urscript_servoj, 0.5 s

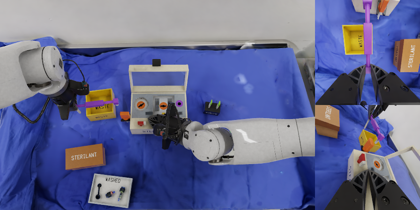R joints -11 -45 -34 -119 40 18 -20, 364 35 80, 47 66 -59, 84 -14 52, 0. L joints -37 -42 62 -101 -47 31 -46, 398 290 120, 1 0 -100, -99 -13 -1, 16. Camera 115 21 825, 37 0 -93, -1 -100 0
servoj([-0.1948, -0.7927, -0.5976, -2.0723, 0.6919, 0.3209, -0.3532]) # right
rq_move(255) # right
servoj([-0.6398, -0.7262, 1.0897, -1.7648, -0.8130, 0.5492, -0.8066]) # left
rq_move(210) # left

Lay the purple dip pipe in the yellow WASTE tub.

servoj([-0.5461, -0.7392, 1.0734, -1.7326, -0.8245, 0.5331, -0.7414]) # left
rq_move(255) # left
